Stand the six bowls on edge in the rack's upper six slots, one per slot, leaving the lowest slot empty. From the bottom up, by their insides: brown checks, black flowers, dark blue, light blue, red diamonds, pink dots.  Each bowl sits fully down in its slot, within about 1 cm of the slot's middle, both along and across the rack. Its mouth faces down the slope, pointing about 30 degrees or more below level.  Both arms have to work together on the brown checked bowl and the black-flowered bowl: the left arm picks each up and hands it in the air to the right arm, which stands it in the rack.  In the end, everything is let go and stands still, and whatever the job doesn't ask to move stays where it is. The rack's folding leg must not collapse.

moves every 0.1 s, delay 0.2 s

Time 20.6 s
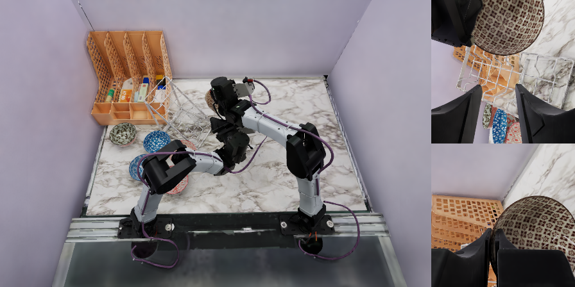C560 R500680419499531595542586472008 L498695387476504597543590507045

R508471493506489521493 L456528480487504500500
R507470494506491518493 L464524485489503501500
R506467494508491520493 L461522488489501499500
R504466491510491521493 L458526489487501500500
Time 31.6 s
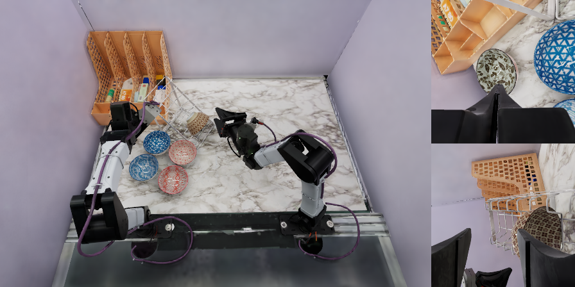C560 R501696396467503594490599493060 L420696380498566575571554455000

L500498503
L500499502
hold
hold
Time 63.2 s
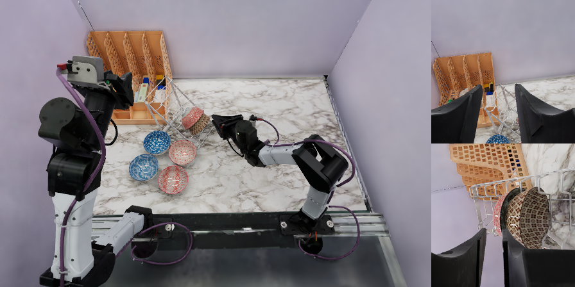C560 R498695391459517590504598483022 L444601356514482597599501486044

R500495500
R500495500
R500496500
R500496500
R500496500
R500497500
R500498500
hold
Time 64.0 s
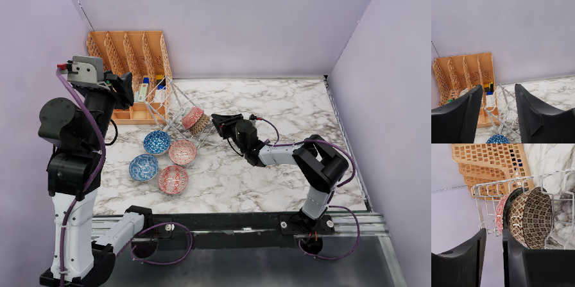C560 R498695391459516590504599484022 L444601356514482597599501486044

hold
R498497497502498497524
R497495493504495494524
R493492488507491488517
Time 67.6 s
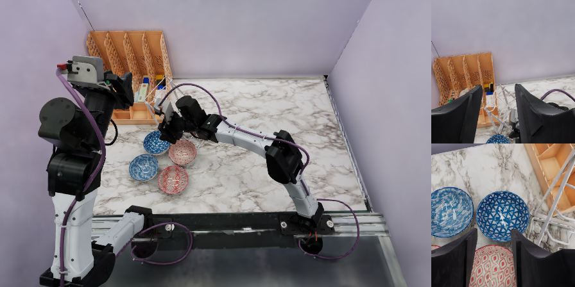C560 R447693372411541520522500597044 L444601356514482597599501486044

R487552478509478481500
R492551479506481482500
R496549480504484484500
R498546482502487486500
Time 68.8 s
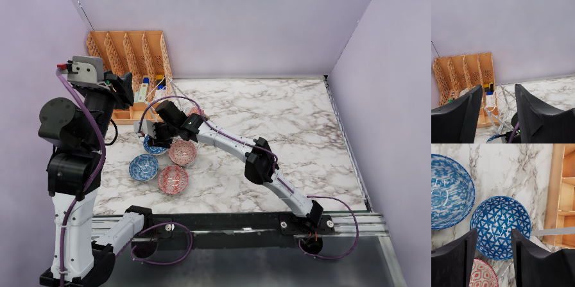C560 R437704369418557503482469594044 L444601356514482597599501486044

R502533485494496493500
R501533485494497493500
R501531486494497494500
R502525489495498494500
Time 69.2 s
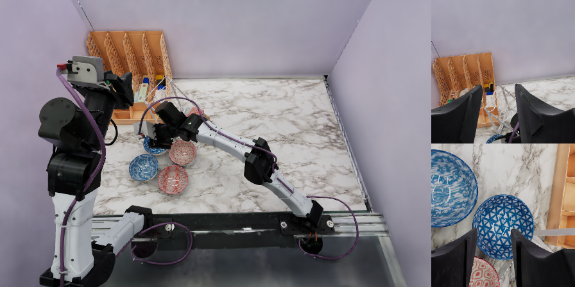C560 R437706368419559501480470593044 L444601356514482597599501486044

R503516493497499496500
R503507497
R501498501
R500494502
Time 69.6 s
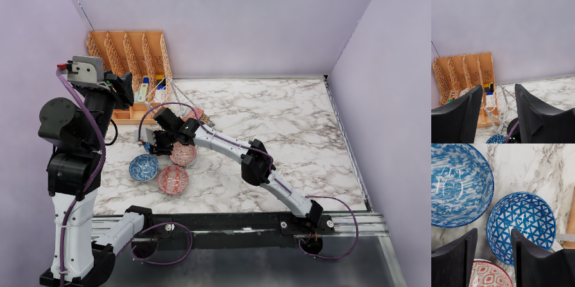C560 R437714364423564497476476594044 L444601356514482597599501486044

R499491503
R499492503
R499492503
R499492503
R499492502
R499492502
R499493502
R499493502
R500493502
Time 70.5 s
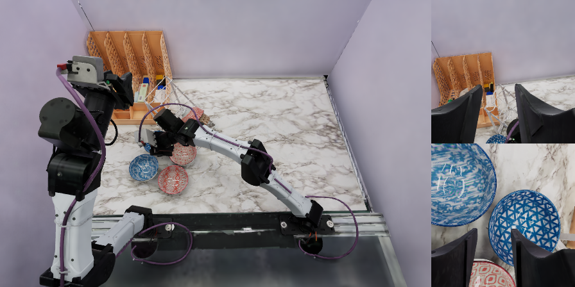C560 R438715364424565496475477594044 L444601356514482597599501486044

R500493502
R500494502
R500494501
R500494501
R498505501500500501487
R495516500500500501487
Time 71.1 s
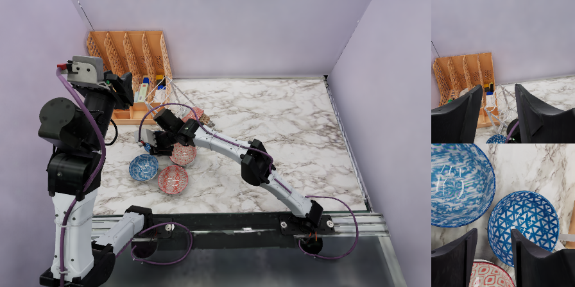C560 R437715364423564496475476594044 L444601356514482597599501486044

R494522499499500501489
R496526499
R496524499
R496523499
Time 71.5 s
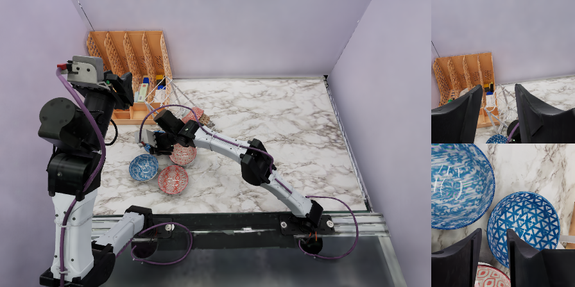C560 R437717364423563497476475594033 L444601356514482597599501486044

R496519499
R496517499
R497518499
R498519498
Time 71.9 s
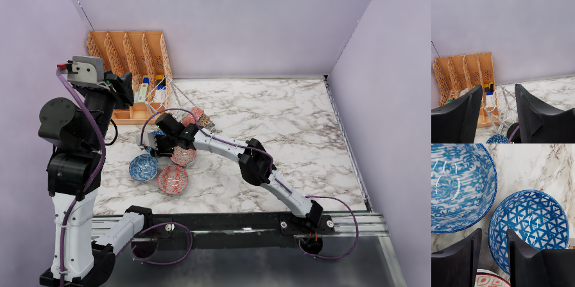C560 R436721364422563497476475594033 L444601356514482597599501486044

R499515498
R500511497
R500511497
R500511497498500498500
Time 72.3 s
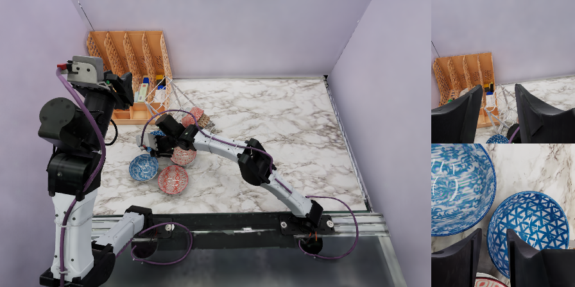C560 R436722365421562497476474594033 L444601356514482597599501486044

R500511497498500498500
R500511497498500498500
R500511497498500498500
R500511497498500498500
R500511497
R500510497
R500510497
R500510498
R500510498
R500509498
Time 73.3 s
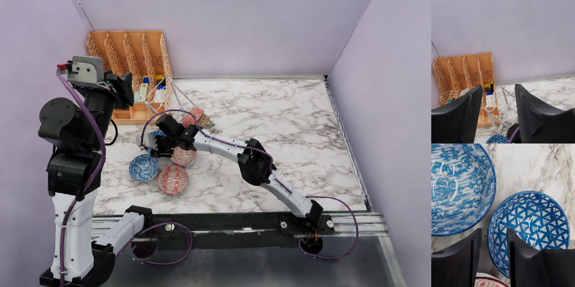C560 R436722365421562497477474594033 L444601356514482597599501486044

R500509498
R501506498
R500502498
hold
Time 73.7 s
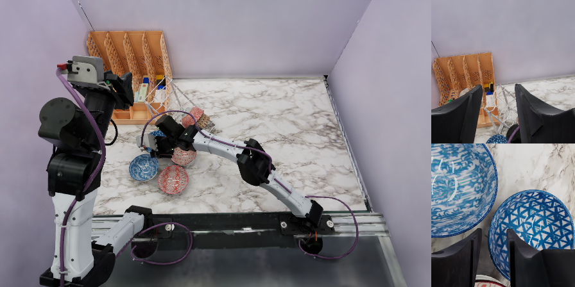C560 R436724364422563497476475594033 L444601356514482597599501486044

R500498500
hold
R500498500
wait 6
R500498500500500500467
R500498500500500500467
R500487500500499500479
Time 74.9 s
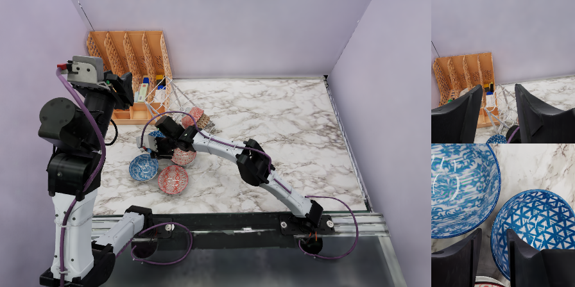C560 R436725364423563496476476594033 L444601356514482597599501486044

R500476501501499501495
R499458498498503503494
R495442497496506506494
R492434495492512510494
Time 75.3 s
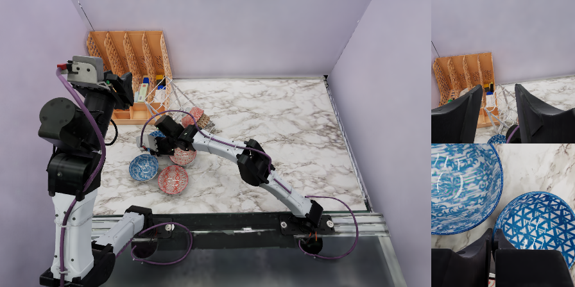C560 R437723363424565495475478594006 L444601356514482597599501486044

R491427494490516513494
R492430494488519514494
R494425497488521516494
R496420502489523517494
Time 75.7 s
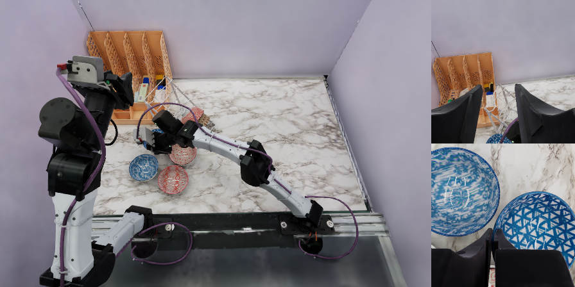C560 R436715361422562496485488598006 L444601356514482597599501486044

R496429506494518516494
R495429509495519517494
R496432510494520518494
R498433509491522518494
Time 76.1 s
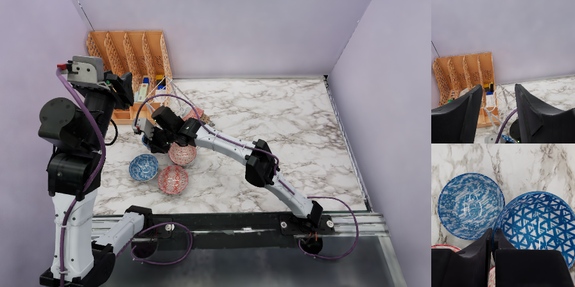C560 R436705358419559501502501600006 L444601356514482597599501486044

R499428510490523520494
R498422511491524522494
R500420512491524523494
R501420513492525523494
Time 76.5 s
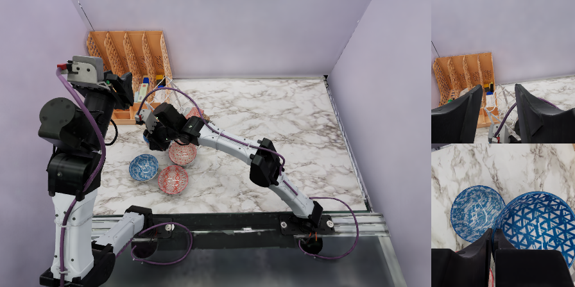C560 R437697359416554510522516596006 L444601356514482597599501486044

R503423514492525524494
R505425516492525524494
R507428517491525524494
R508428520491525525494
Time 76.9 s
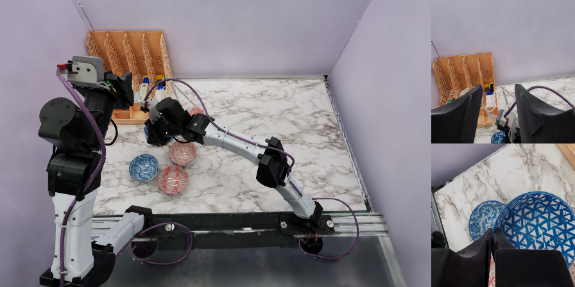C560 R438687360414547522539532587006 L444601356513482597599501486044

R511429523492525526494
R514430526492525527494
R516431531493525528494
R517431533494525529494
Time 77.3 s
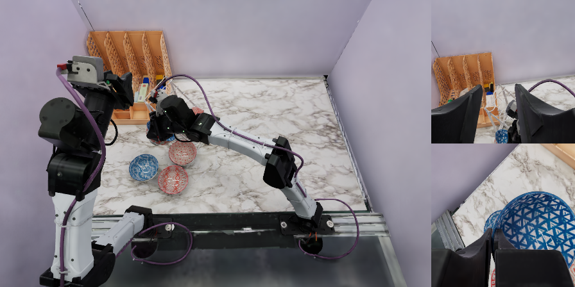C560 R439681361415542532550546574006 L444601356514482597599501486044

R519432537494525530494
R522434539494525531494
R523435539495525531494
R524435538496524532494
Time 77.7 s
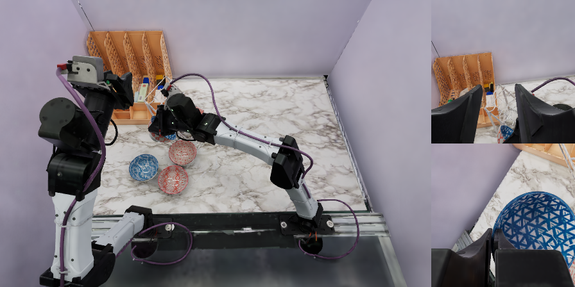C560 R442675366417534545556563554006 L444601356513482597599501486044

R524435536496524533494
R526435535497524534494
R528436535497524534494
R529437536498524535494
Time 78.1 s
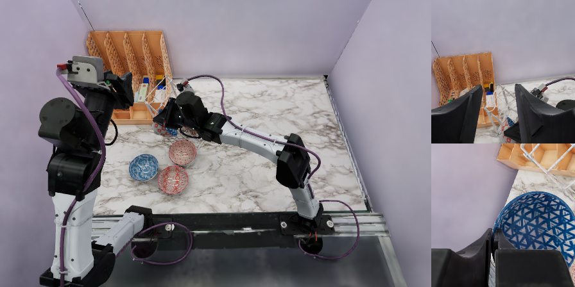C560 R446672373422528556554576537006 L444601356513482597599501486044

R530438536499523535494
R532440535499523536494
R534442534500523536494
R536443532500523536494
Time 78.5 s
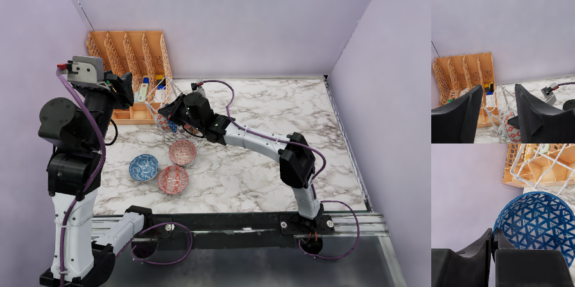C560 R450670380429521567544587520006 L444601356513482597599501486044

R538443531501523537494
R540444530501523538494
R543445528501524538494
R546447527502524538494
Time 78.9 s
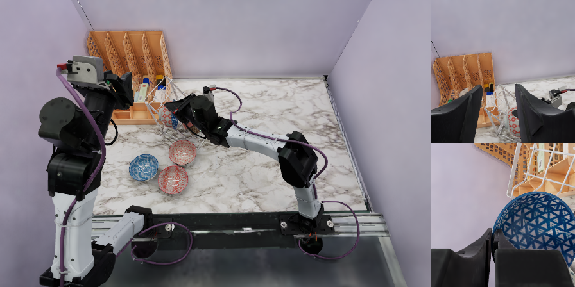C560 R456670387439515578529595505006 L444601356513482597599501486044

R548450525502523537494
R549451522503522536494
R544451518504519532494
R541452515505517528494
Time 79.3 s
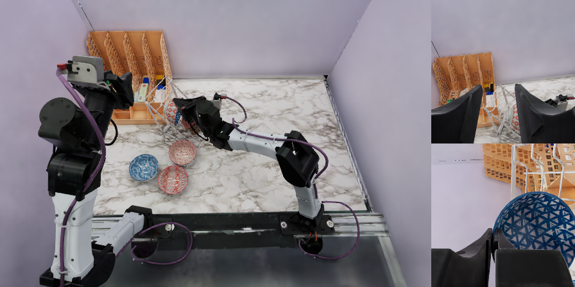C560 R463672394453509588507600494006 L444601356513482597599501486044

R537452511506514525494
R535455509506513523494
R533457509506512521494
R532459508506511519494
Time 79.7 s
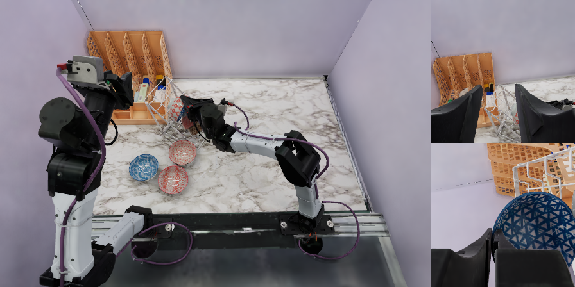C560 R469672397463506593492599491006 L444601356513482597599501486044

R531461508506510517494
R531462508506510516494
R531464508506511515494
R528464508506510513494
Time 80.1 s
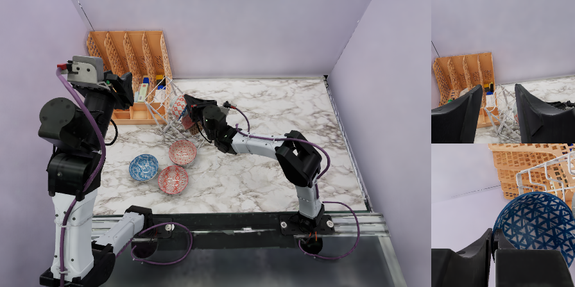C560 R472672398466504594484598490006 L444601356513482597599501486044

R526464507506509512494
R524465506506508510494
R523465506507508510494
R522465505507507510494
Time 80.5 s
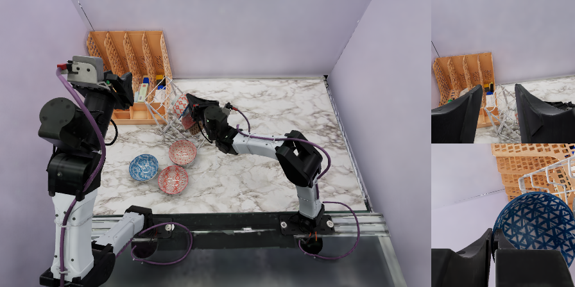C560 R474672399469503595479597490006 L444601356513482597599501486044

R522465505507507509494
R519466504506506509494
R513470502506504508494
R505480499504502506494
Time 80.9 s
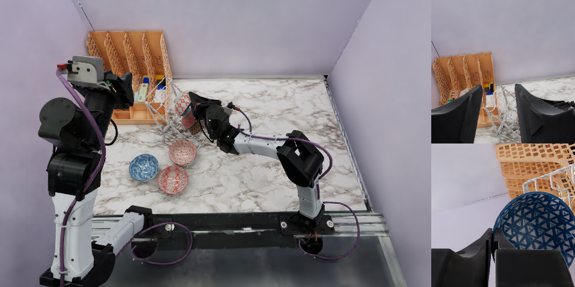C560 R477669400473501596476597493006 L444601356513482597599501486044

R498493498502499503494
R495504498
R494508499
R494508499498498498494
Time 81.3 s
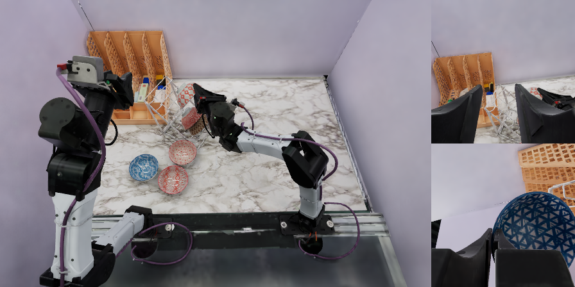C560 R481661401477493597469595499006 L444601356513482597599501486044

R495508500
R496508500
R497508501
R497508501
R497508501
R497507501
R497505501
R498504501
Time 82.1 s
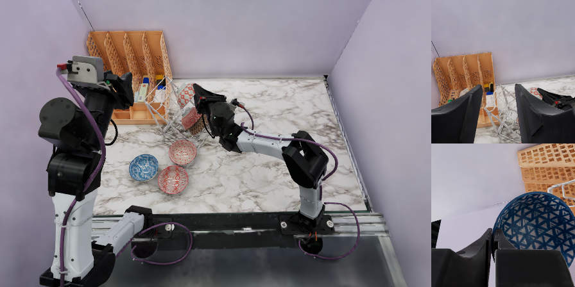C560 R481661401477494597469595499006 L444601356513482597599501486044

R498503501
R499501501
hold
hold
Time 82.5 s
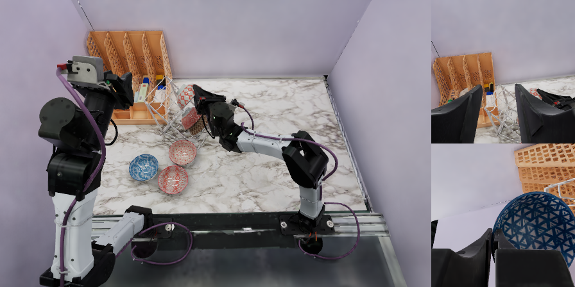C560 R481662401476495597470595497006 L444601356513482597599501486044

R498508501502501501494
R496514502503501503494
R495521502506502505494
R496525502508503506494
R497525500509503507494
R498524498510503507494
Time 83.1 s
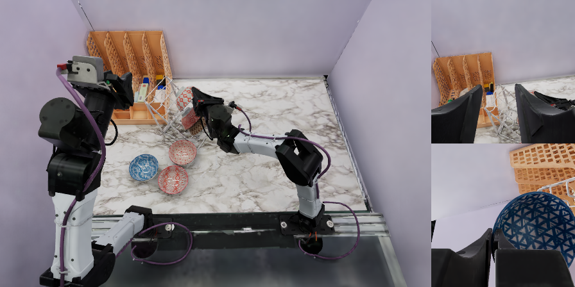C560 R479668402476494597469595498006 L444601356513482597599501486044

R498519498510503508494
R497516498509503509494
R500512496508503508494
R503511495506503506494
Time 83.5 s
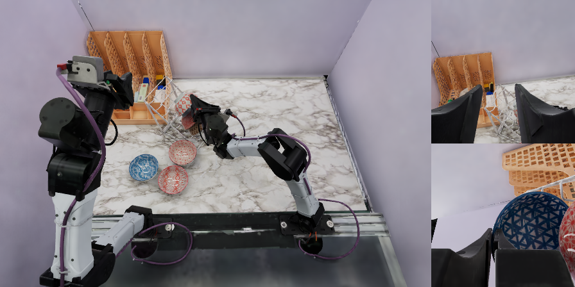C560 R477678404477489597466594503006 L444601356513482597599501486044

R505508495505502504494
R507504494504502504494
R506506495503502501494
R506510496
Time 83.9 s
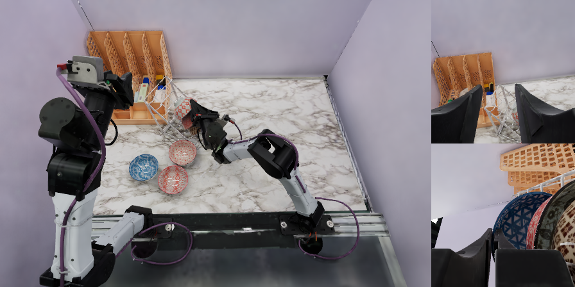C560 R476686404479484596461592507006 L444601356513482597599501486044

R505509496501502499514
R504508497500502498507
R504506497500502498506
R504508497499502497500
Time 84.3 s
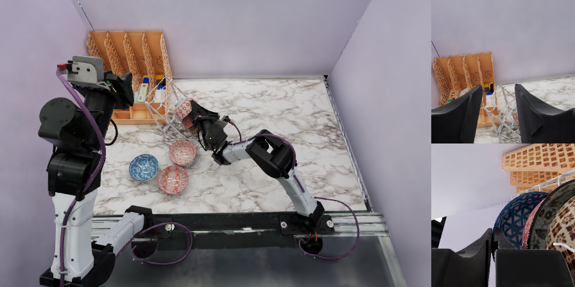C560 R476686404480481596459591509011 L444601356513482597599501486044

R504508497499502497500
R504508497499502497500
R503511497496499491504
R501513498492497485500
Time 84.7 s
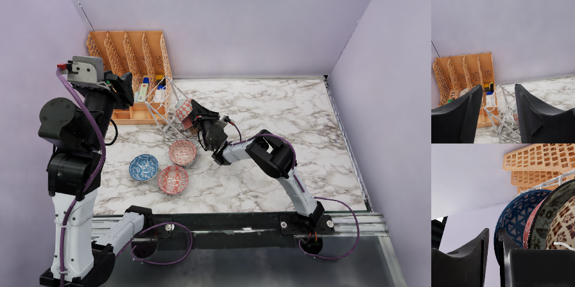C560 R477686403480481596459591509015 L444601356513482597599501486044

R500515499489495480509
R498515500486493476508
R503514497488494480506
R508516494491495485500
